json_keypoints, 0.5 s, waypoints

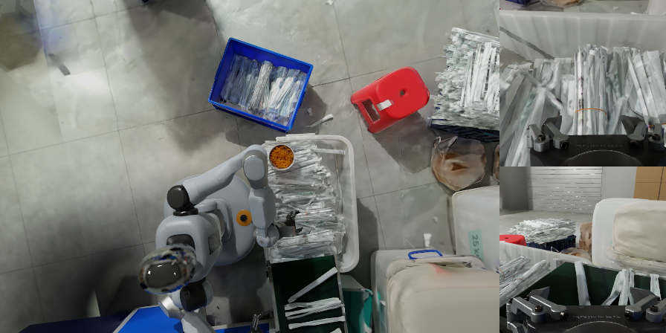R 304 -445 594, 90 36 -26, 38 -93 1, 102. L 497 -9 495, 59 0 -80, 0 -100 -1, 78. Camera 343 285 2004, -4 0 -100, 99 -14 -4
{"right": {"points": [195.9, -487.9, 624.9, 280.6, -388.2, 593.5, 326.5, -501.0, 595.1]}, "left": {"points": [426.1, -9.7, 591.8, 497.2, -58.4, 495.0, 497.6, 39.5, 495.6]}}

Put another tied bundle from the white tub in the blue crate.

{"left": {"points": [441.4, -9.4, 548.1, 511.0, -58.8, 450.6, 511.3, 39.0, 450.4]}}
